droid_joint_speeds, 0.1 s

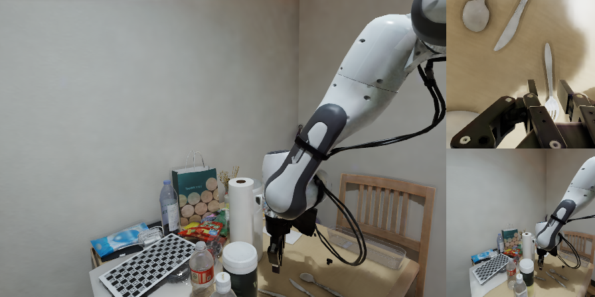R joints -2 29 3 -124 -3 154 -24, 563 8 92, 2 0 -100, -46 89 -1, 30. Camera 175 471 539, 80 -58 -15, -59 -80 -4

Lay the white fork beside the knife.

[0.01, 0.03, 0.02, 0.05, -0.01, -0.02, -0.06, 0.66]
